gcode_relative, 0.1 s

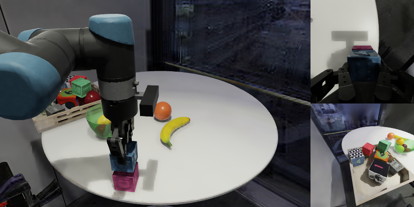R 405 -145 114, 0 -1 -100, -79 -61 1, 43. Camera 184 -479 461, 61 63 -48, 71 -70 -1

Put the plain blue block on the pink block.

G91 G1 X0.1 Y-0.1 Z-2.3 A0.0 B0.0 C0.0 S2.3
